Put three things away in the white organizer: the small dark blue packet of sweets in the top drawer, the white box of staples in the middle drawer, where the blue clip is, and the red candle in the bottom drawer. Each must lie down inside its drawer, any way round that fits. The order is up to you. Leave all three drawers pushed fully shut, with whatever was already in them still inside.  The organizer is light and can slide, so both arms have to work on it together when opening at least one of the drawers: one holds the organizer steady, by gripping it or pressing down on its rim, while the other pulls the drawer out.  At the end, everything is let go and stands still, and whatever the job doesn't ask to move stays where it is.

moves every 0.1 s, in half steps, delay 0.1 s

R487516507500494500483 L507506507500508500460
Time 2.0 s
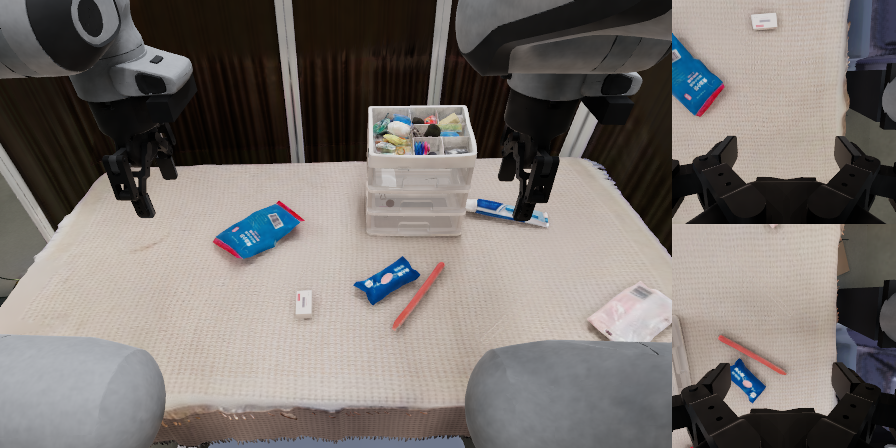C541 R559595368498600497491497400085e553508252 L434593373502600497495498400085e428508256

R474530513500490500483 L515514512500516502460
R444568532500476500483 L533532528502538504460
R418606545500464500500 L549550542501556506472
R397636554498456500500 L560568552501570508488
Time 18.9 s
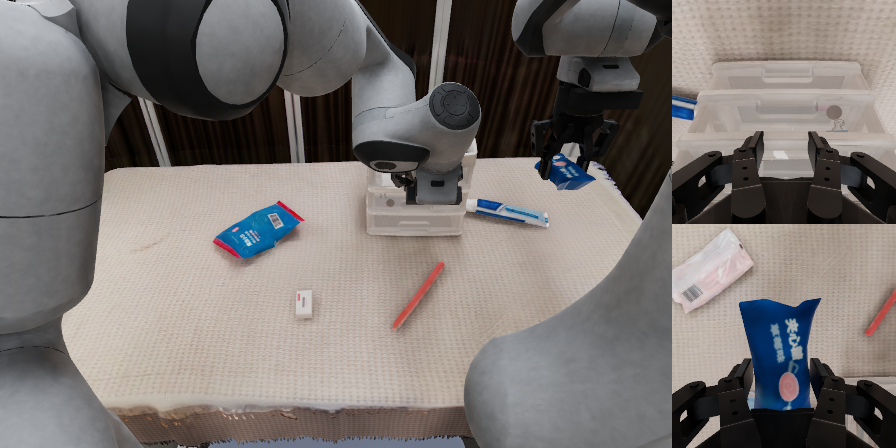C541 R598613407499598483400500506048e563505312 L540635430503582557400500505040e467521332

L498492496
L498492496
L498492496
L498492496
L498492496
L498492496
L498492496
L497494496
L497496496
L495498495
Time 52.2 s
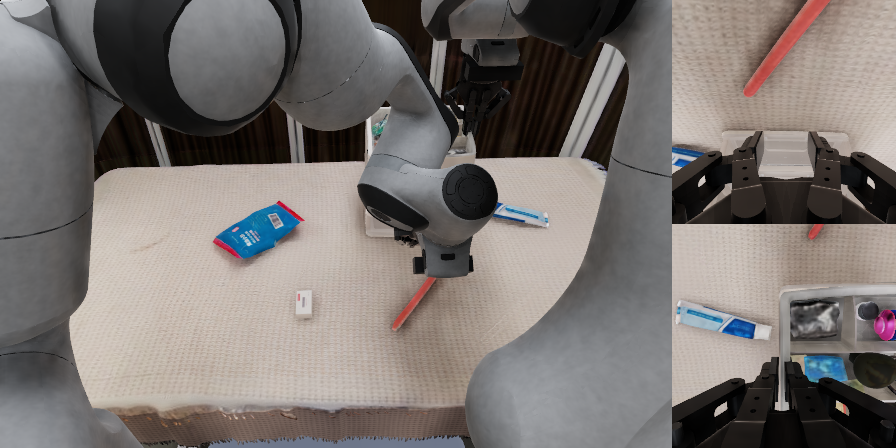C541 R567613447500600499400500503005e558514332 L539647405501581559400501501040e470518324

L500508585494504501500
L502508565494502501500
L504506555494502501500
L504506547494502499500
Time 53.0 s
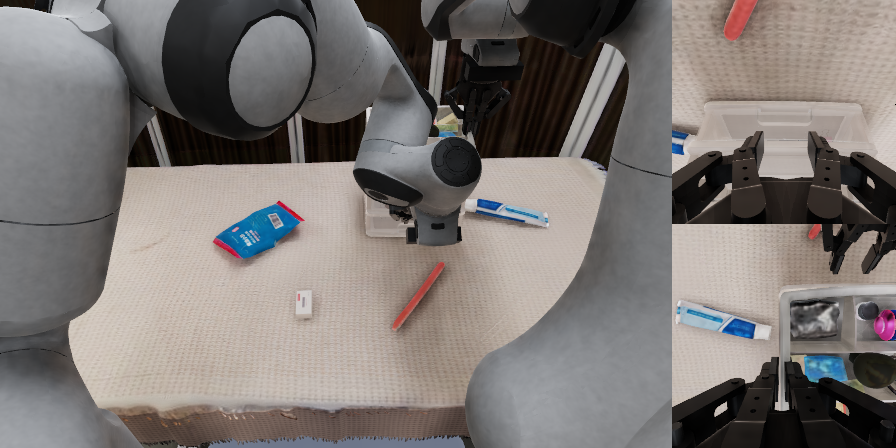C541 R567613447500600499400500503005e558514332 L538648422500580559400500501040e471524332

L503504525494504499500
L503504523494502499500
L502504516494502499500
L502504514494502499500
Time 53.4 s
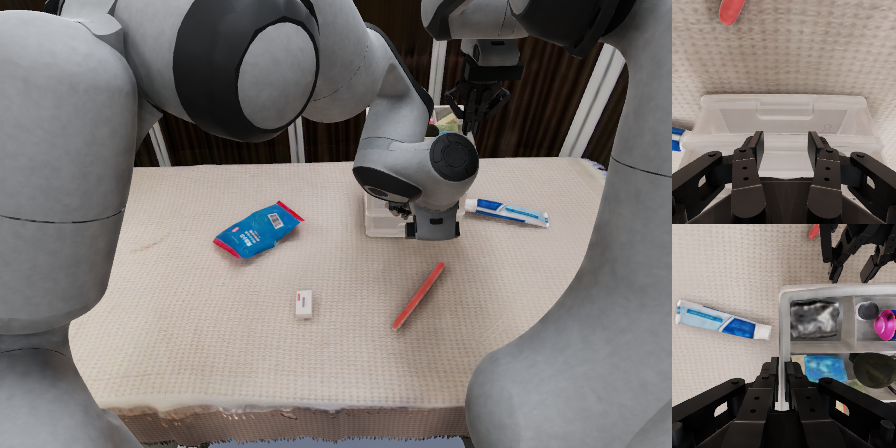C541 R567613447500600500400500503005e558514332 L538648425501580560400500501040e472525333

L502504514494502499500
L502504516494502499500
L502502518492502499500
L502502514492502499500
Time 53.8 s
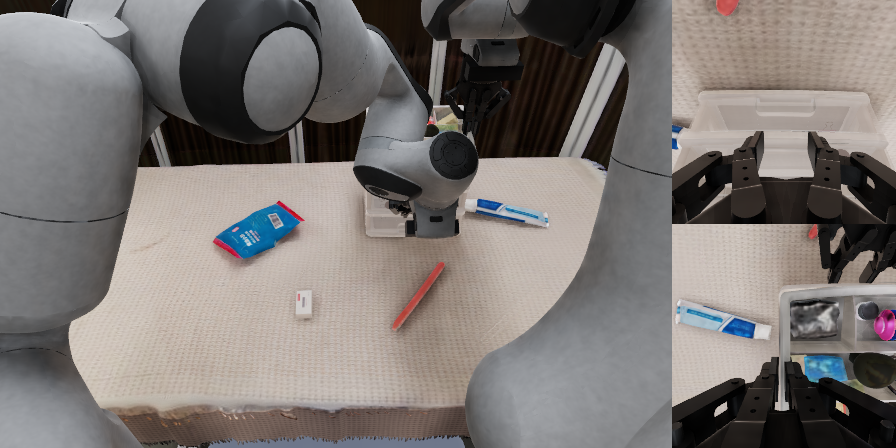C541 R567613447500600500400500503005e558514332 L539648427500580560400500501040e472526334

L503502510494502499500
L502502504494502499500
L502502502494504499500
L502502502494502499500
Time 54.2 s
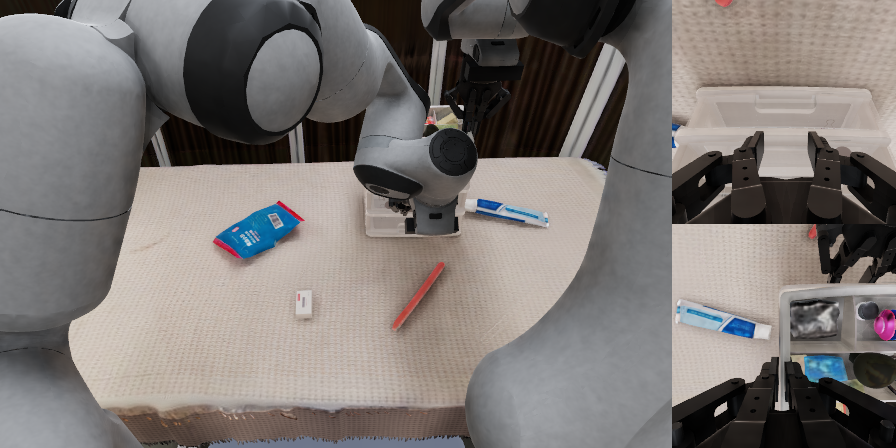C541 R567613447500600500400500503005e558514332 L539649429500580559400500501040e472527335

L502502502494502499500
hold
hold
hold
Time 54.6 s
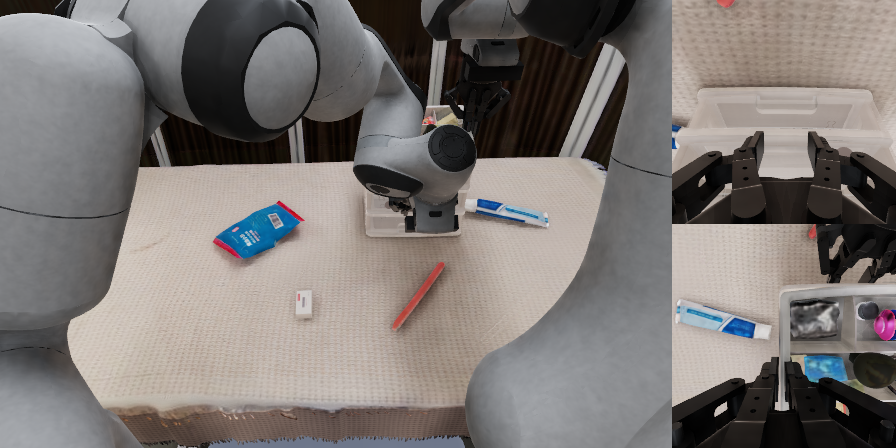C541 R567613447500600500400500503005e558514332 L539649429501581558400500501040e472527336

hold
hold
hold
hold
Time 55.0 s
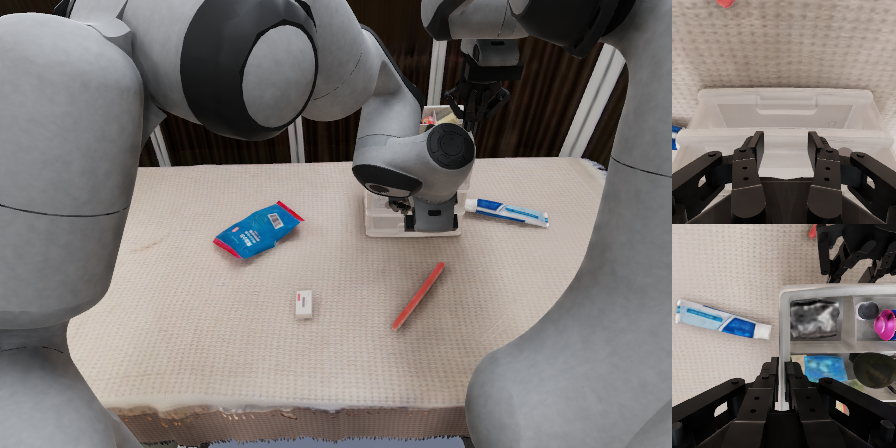C541 R567613447500600500400500503005e558514332 L539649429501582557400500502040e471527336

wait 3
L500498500500500500521
L500498498500500500521
L498498498500500500520
L498498500500500502508
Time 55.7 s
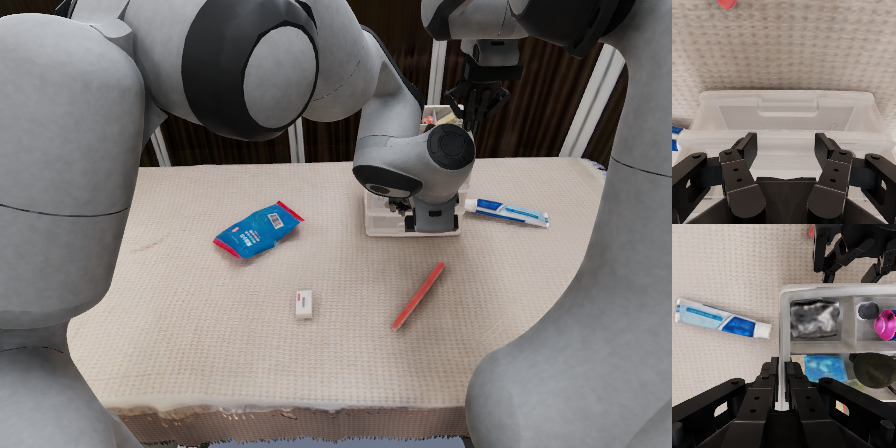C541 R567613447500600500400500503005e558514332 L539649429501582557400500502054e471527337

L498492502502500500507
L498490504502500500507
L498492502502500500507
L498494500502500500507
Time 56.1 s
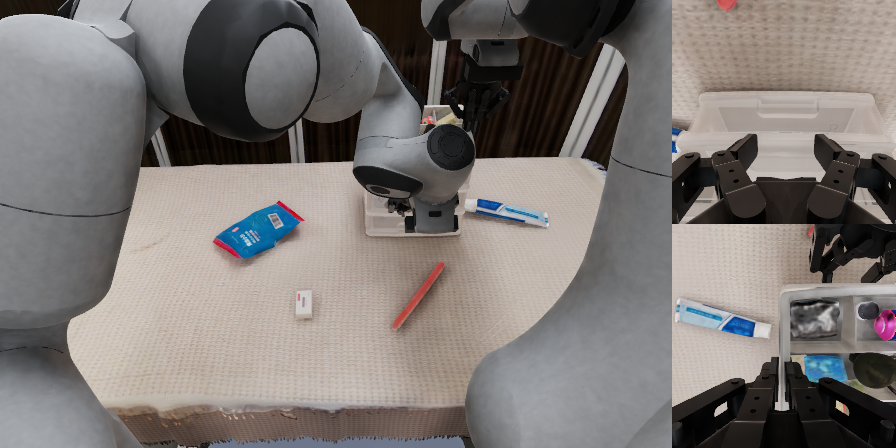C541 R567613447500600500400500503005e558514332 L539650429501582557400500502054e471528337

L498494500502500500507
L498494500502500500507
L498494500502500500507
L498494500502500500507
L498494500502500500507
L498494500502500500507
L497494492502500500507
L496496483502500500507
L497498461500500500507
L497498439500500500507
L496498415500500500507
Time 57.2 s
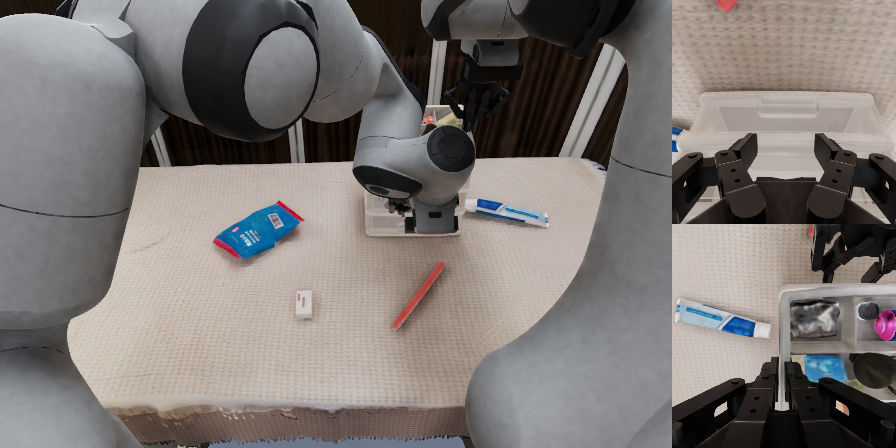C541 R567613447500600500400500503005e558514332 L539649429501582557400500502054e471527336

L496498399500500502507
L495498389500500502507
L496498385500500502507
L495498393500500500507
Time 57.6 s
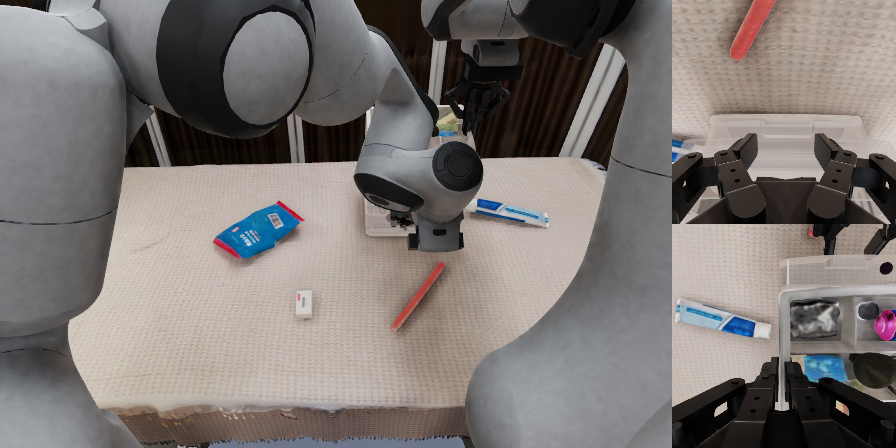C541 R567613447500600500400500503005e558514332 L539650416501582558400500502054e471523331

L496498403500500500507
L495498423500500500507
L495498439500500500507
L495498455500500500507
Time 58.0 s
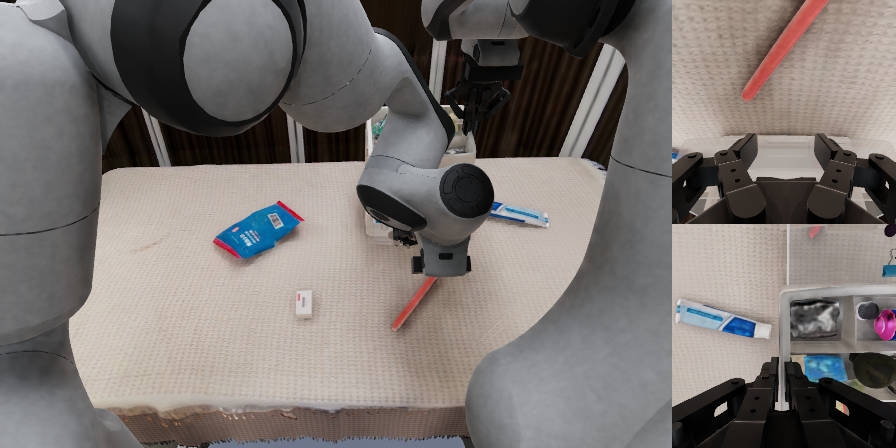C541 R567613447500600500400500503005e558514332 L539650404501582557400500502054e470519325

L496498463500500500507
L495498473500500500507
L496498479500500500507
L496498483500500500507
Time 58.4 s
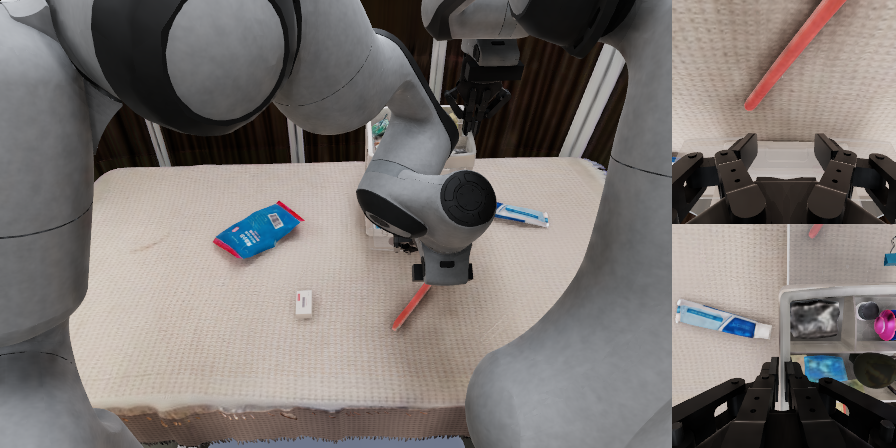C541 R567613447500600500400500503005e558514332 L539650400502582557400500502054e470518324

L498498486500500500507
L498498486500500500507
L497498488500500500507
L497498488500500500507
L497498492502500502507
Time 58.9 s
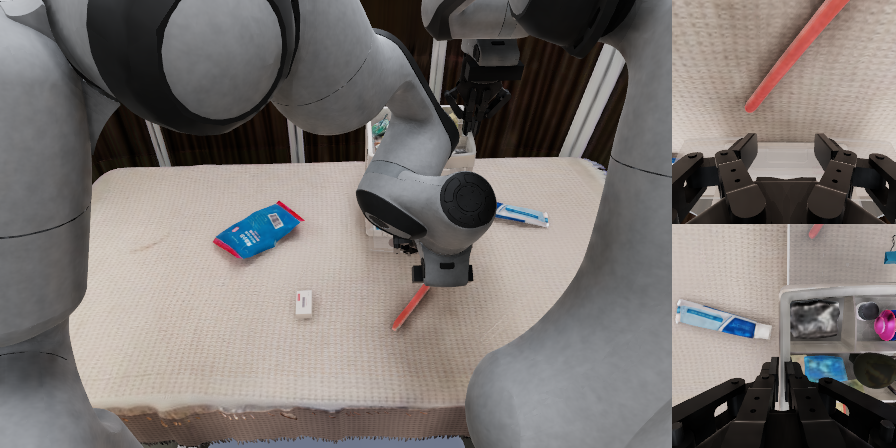C541 R567613447500600500400500503005e558514332 L539650399502582557400501502054e469518323

L497498496502498502507
L498498500502498502507
L498498504500500500507
L498498504500500500507
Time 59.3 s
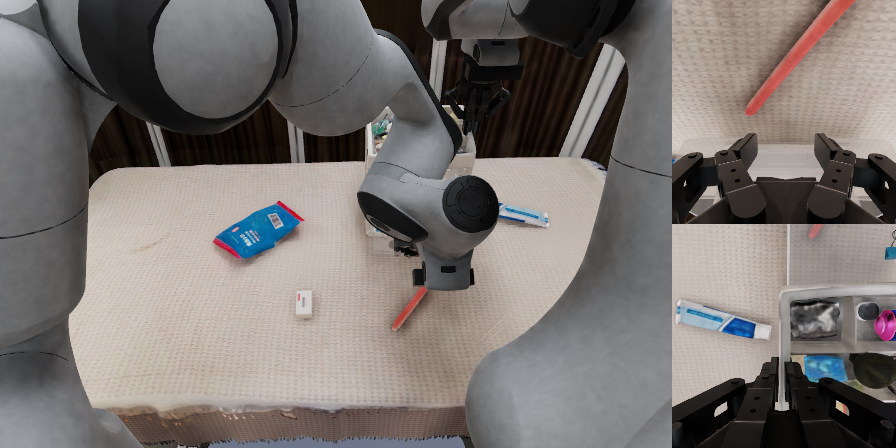C541 R567613447500600500400500503005e558514332 L539649398501582557400500502054e469517323

L498498504500500500507
L498498504500500500507
L498498504500500500507
L498498504500500500507
L498498504500500500507
L498498504500500500507
R500500500500498500525 L498498504500500500496
R500500500500498500525 L500498504
R500500500500498500525 L500498504
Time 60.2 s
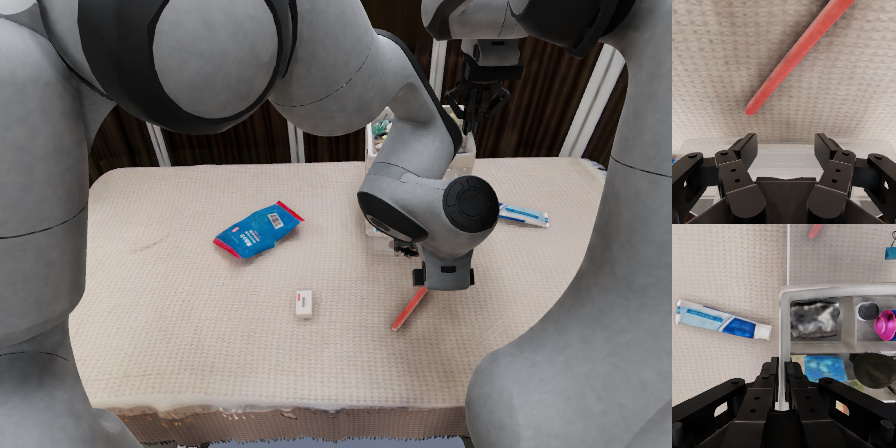C541 R567613447500600499400500503010e558514332 L538649398501582557400500502052e469517323

R500498502502498498515
L500508496
L501514492
L501514492
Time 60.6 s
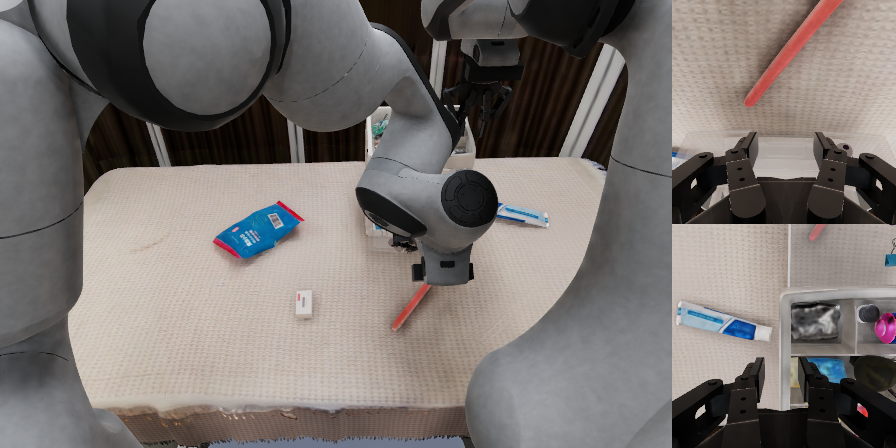C541 R567613446500600499400500503030e557514332 L538647399501581558400501501050e468516322

L501514492
L501514494
L503514494
L502512498
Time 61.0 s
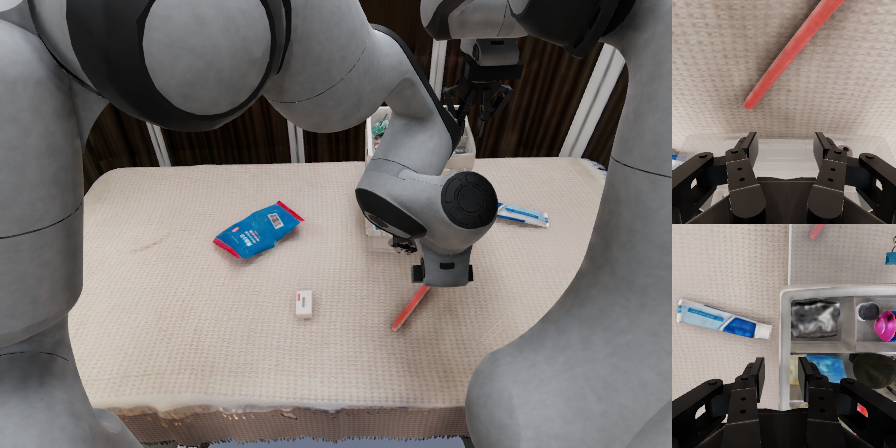C541 R567612447500600500400500502030e557514332 L538648398501582558400500502050e468516322

L504510500
R500482498 L503508492
R500462498 L504506484
R509442489 L503504474
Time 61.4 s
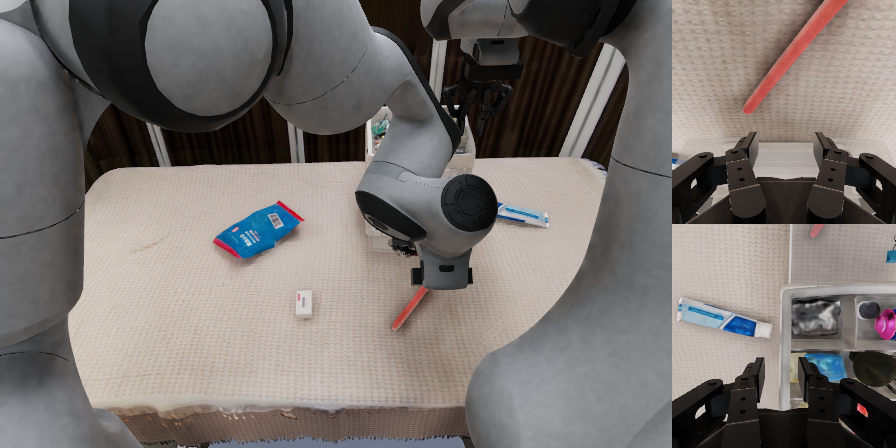C541 R567612447500600500400500502030e557514332 L538649397501582557400499502050e469517322

R517426480 L504500466
R550442454 L506496466
R581464429 L506490470
R613500401 L487484476498496496500
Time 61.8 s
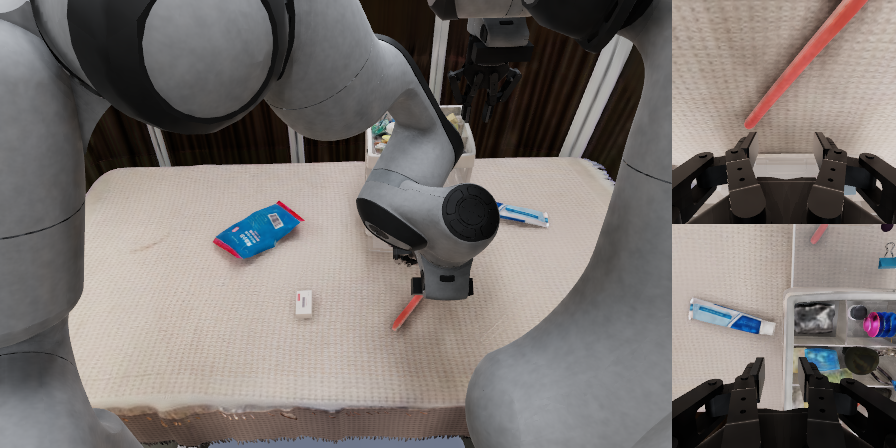C541 R569603445501600502400501502030e558511327 L538651393501583556400499504050e469517322

R629526379496502502500 L468482480494494497500
R628556376 L420478474480492496500
R619574379 L383474464468492496500
R600586391 L373470467464494496500
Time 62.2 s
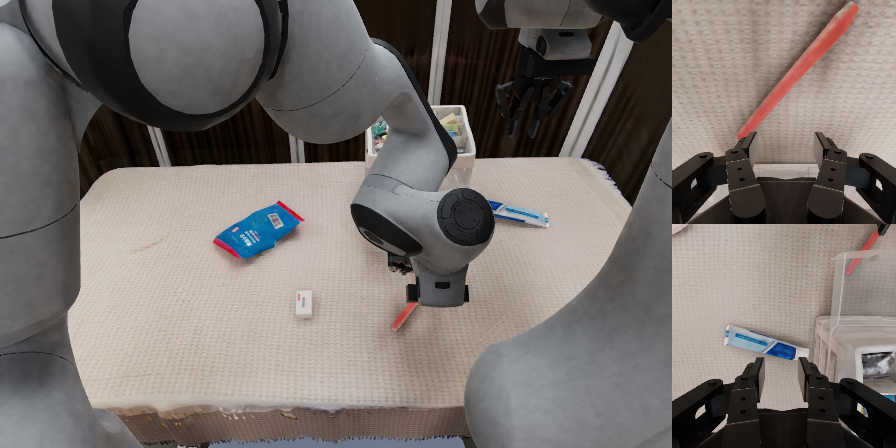C541 R587605431501600500400501502030e561507319 L535653390500585553400498503050e468516321

R586592404 L380466474468496494500
R570580424 L398466476474496495500
R558566438 L413470471476496495500
R541542459 L422474475476496495500
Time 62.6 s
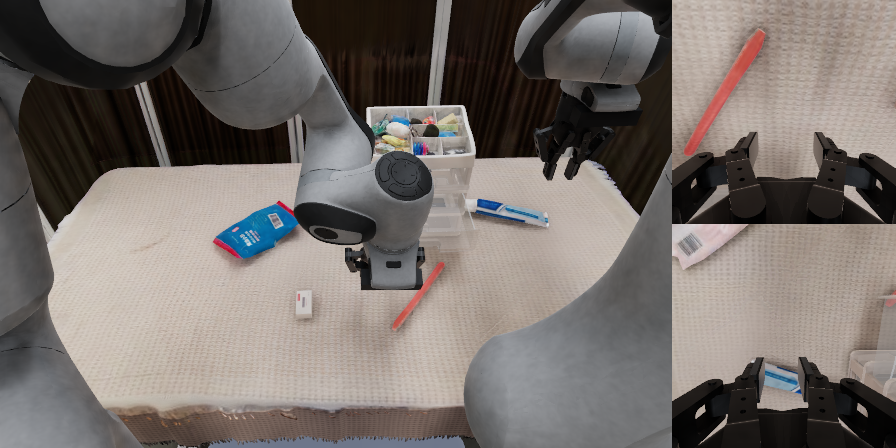C541 R603620414501600499400501502030e564505314 L515652387498593536400498500050e456510320

R529526475 L424476481477498493500
R517510490 L421478490479498493500
R510502499 L418478496479498493500
R506498503 L403478502475496493500
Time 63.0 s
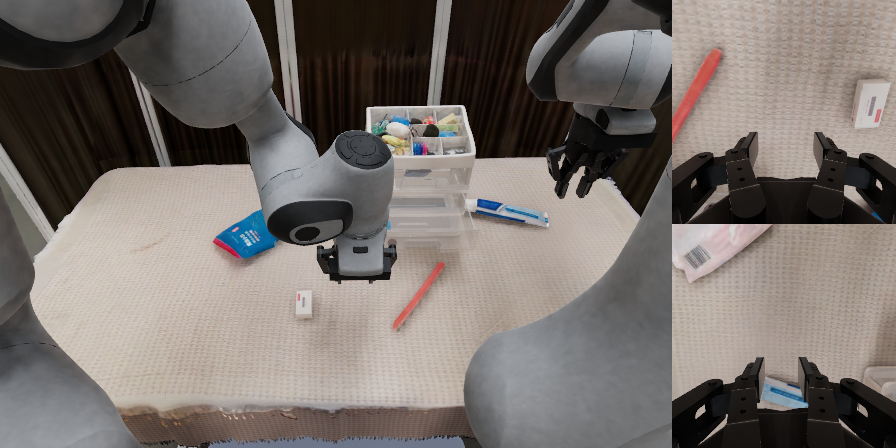C541 R607625410501600499400501501030e565505314 L503652384498597522400498499050e450507318

R506496503 L388476507470496494500
R506498503 L390476507474496497500
R504498502 L402474508476496497500
R502498504 L435476504484498498500
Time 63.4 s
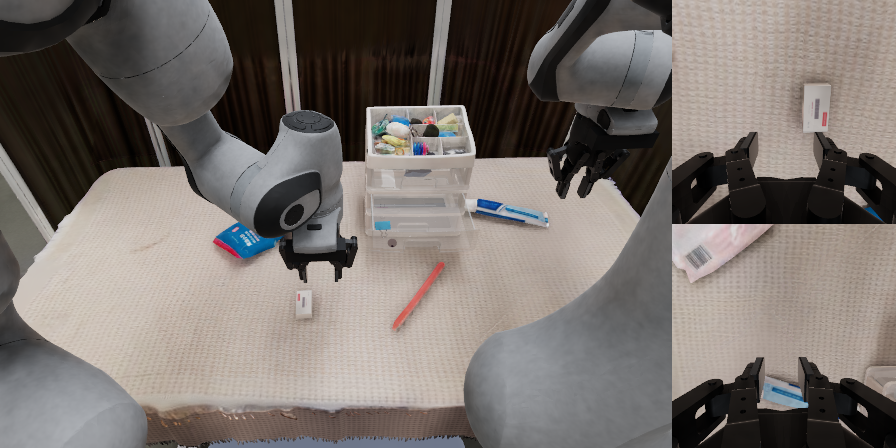C541 R608625409501600500400501502030e565505314 L486651386499600506400499498050e444505317

R500498504 L460478499488498497500
R497498506 L484480498494498497500
R497498506 L496480498
R498498504 L502480500
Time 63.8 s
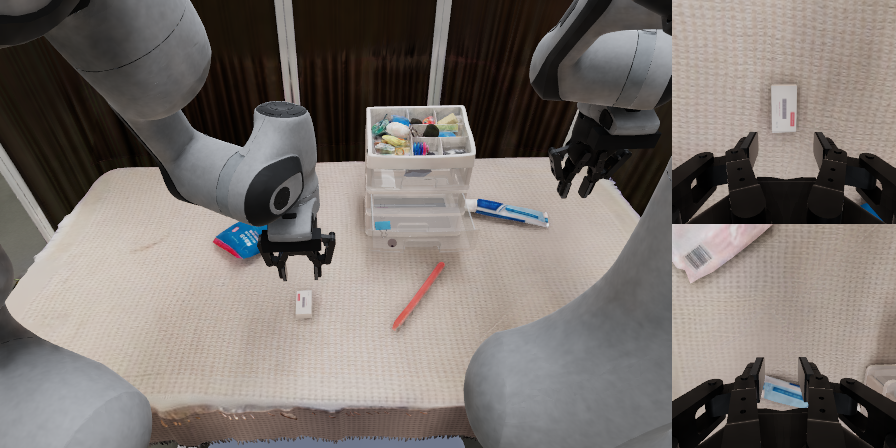C541 R608625409501600500400501502030e565505314 L479651386499600500400499497050e442505316

L504480500
L504480502
L504480502
L502482502
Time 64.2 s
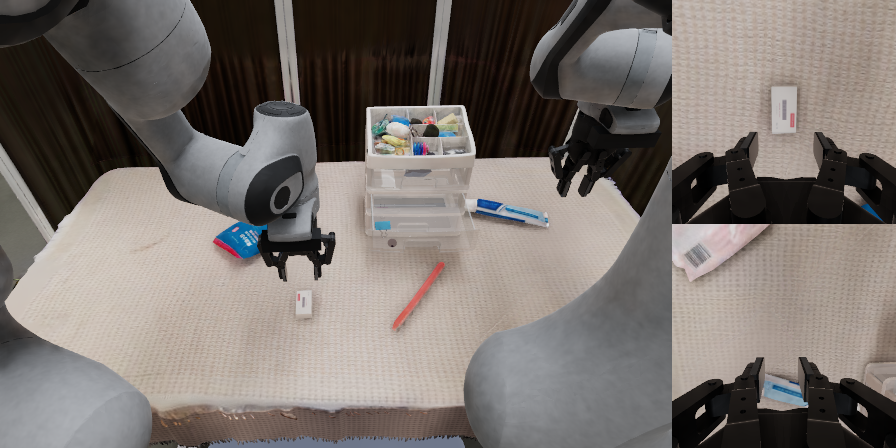C541 R608625410500600501400500502030e565505314 L479651386499600500400499497050e442505316

L500486502
L500492502
hold
L498504500
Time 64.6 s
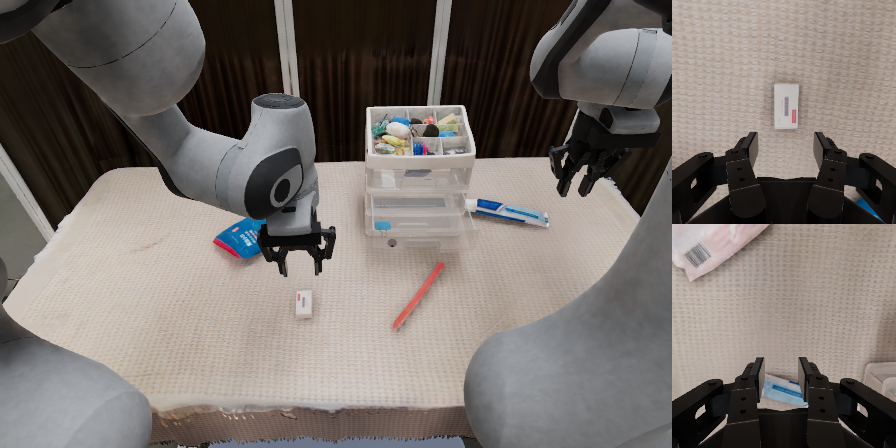C541 R608625410500600501400500502030e565505314 L479648386500600500400500496050e441504313

L498506498
L498506498
L500506498
L500506498
L500504500
L500504500
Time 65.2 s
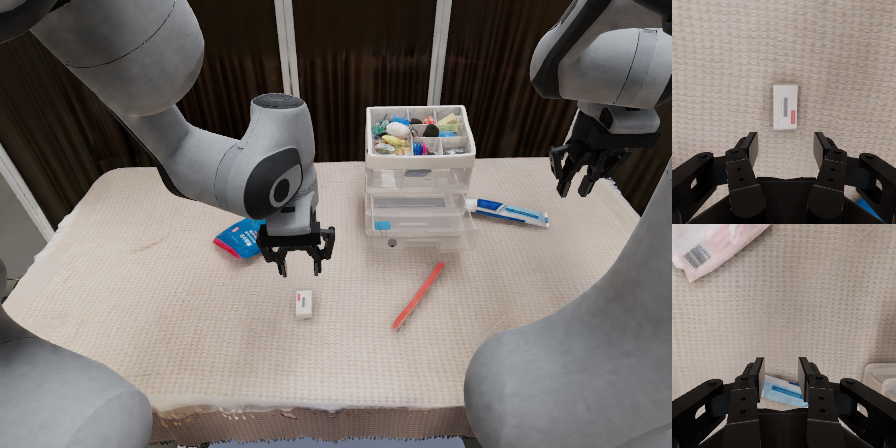C541 R608625410500600500400500502030e565505314 L479648386500600500400500496050e441504313

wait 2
L501520492
L502536482
L503556476
L505566476
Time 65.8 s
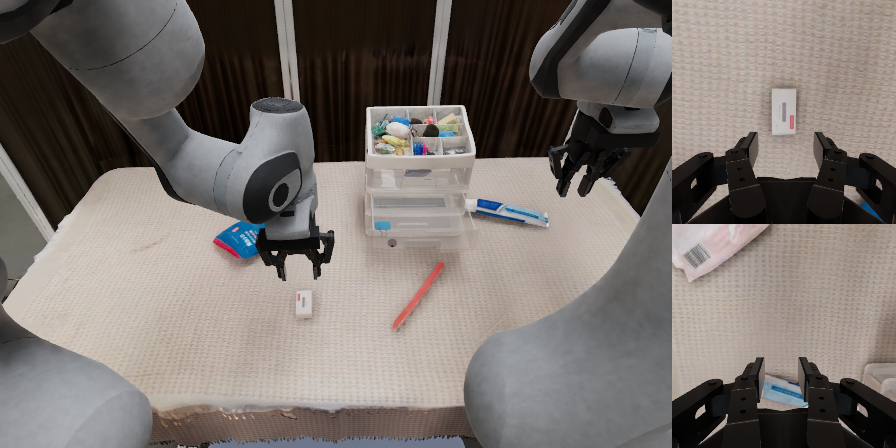C541 R608625410500600500400500502030e565505314 L479650384500600499400500497050e441504314

L506566481
L507554489
L508546497
L510536503
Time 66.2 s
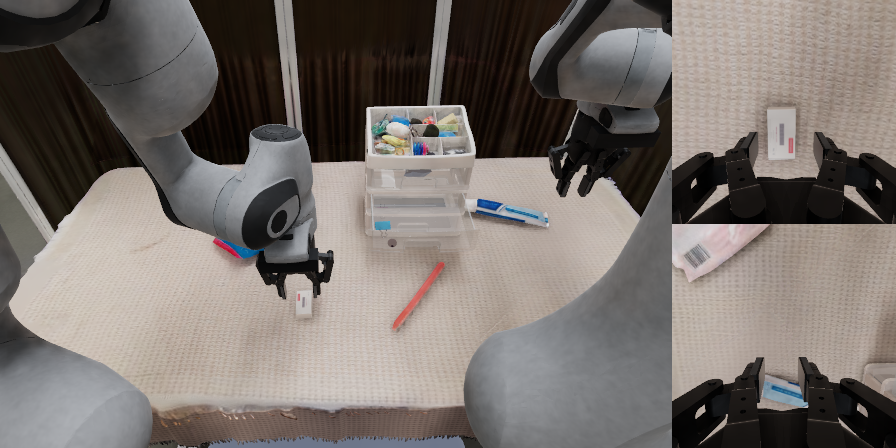C541 R608625410500600500400500502030e565505314 L478658380500600499400500497050e443506319

L509530505
L509528507
L509522507
L509524509
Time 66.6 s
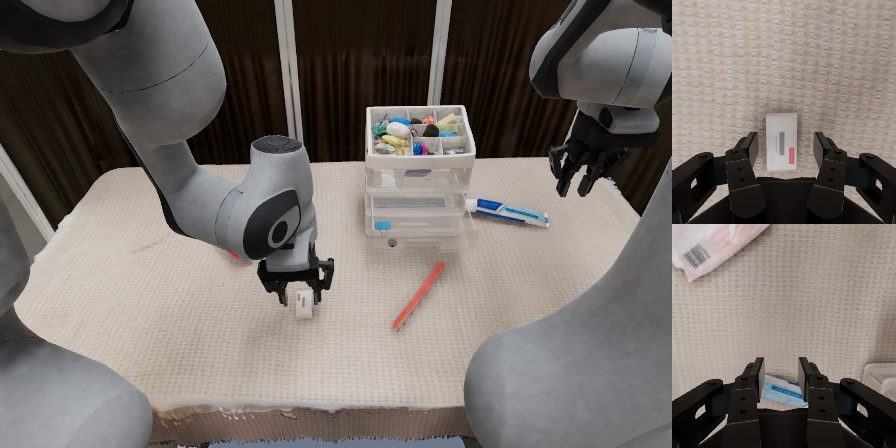C541 R608625410500600500400500502030e565505314 L478662380501600498400501497050e445507322

L509524509
L509524511
L507520511
L507516513
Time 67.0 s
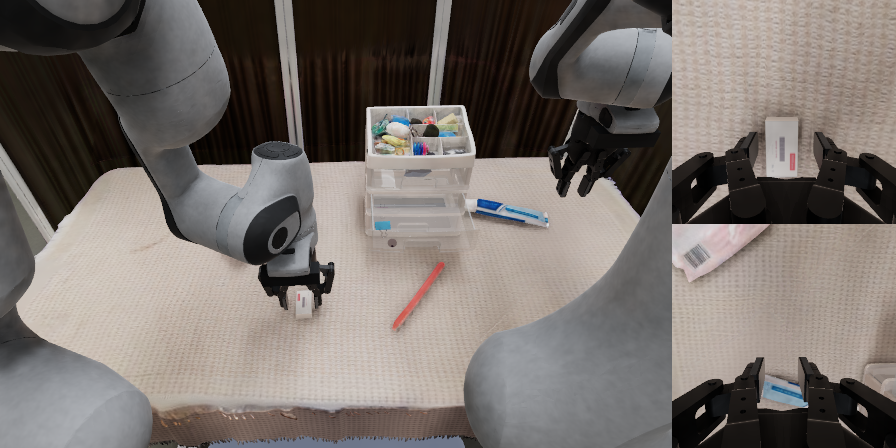C541 R608625410500600500400500502030e565505314 L478664379501600498400501497050e446509324

L507512513
L508508515
L508508515
L508508515
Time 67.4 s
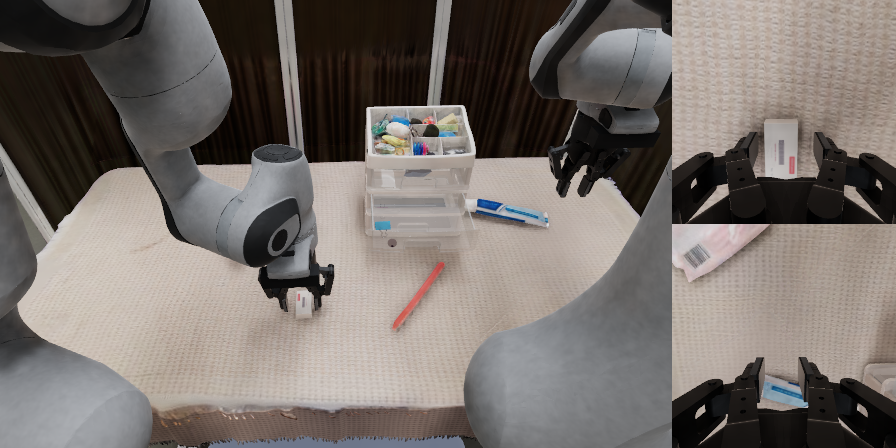C541 R608625410500600500400500502030e565505314 L478665379501600498400501497050e446509325

L509508511
L507508507
L506506503
hold
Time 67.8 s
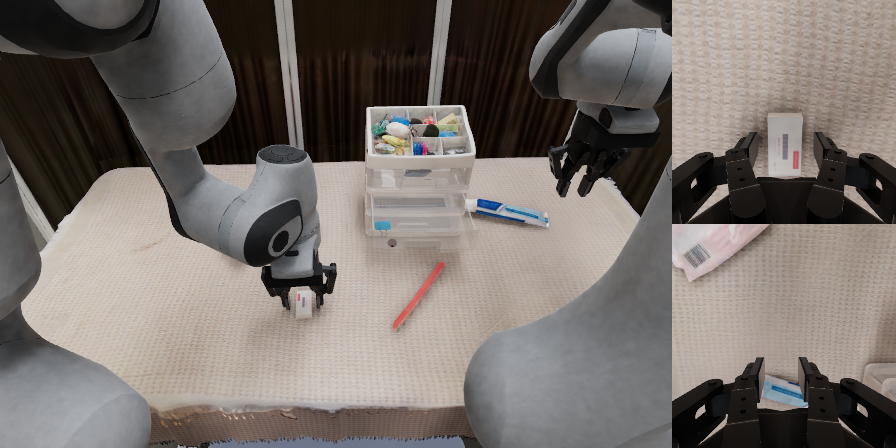C541 R608625410500600500400500502030e565505314 L479665381500600500400500497050e447510326

hold
L498496500
L498496500
L498496500
L498496500
L498496498
L498496498
L498496498
L498496498
L498496498500502500460
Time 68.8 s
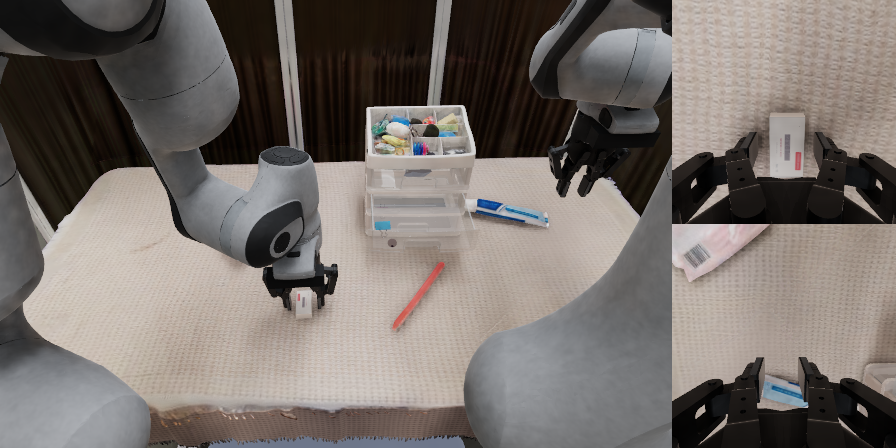C541 R608625410500600500400500502030e565505314 L480666381500600500400500496050e447510327

L498496498500502500460
L498496500500502500460
L498496500500502500467
L496498498500500500472
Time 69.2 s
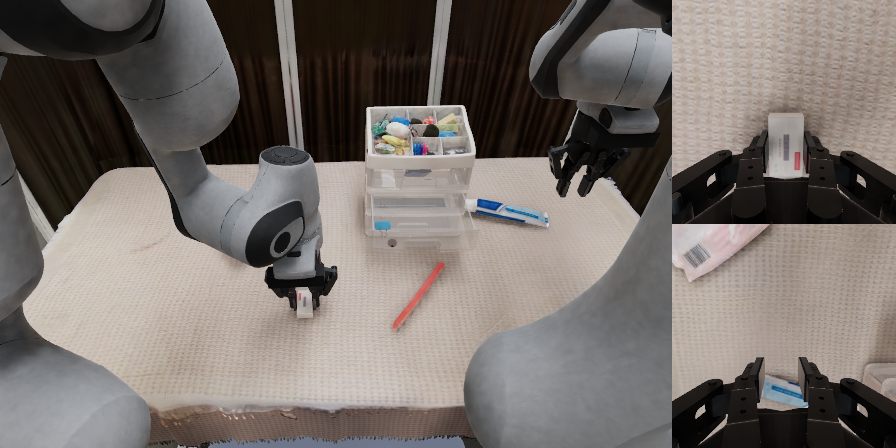C541 R608625410500600500400500502030e565505314 L480666381500600500400500497028e447510327

L496498498500500500472
L496498498500500500472
L496498498
L496498498
L496498498
L496496500
L498496500
hold
L500484500
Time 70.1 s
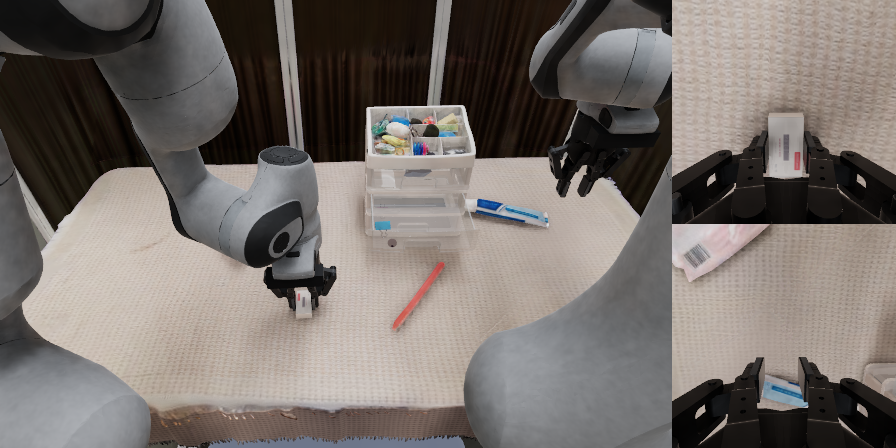C541 R608625410500600500400500502030e565505314 L479666381500600500400500497028e447510327

L500472500
L500434500
L500400496
L519366508
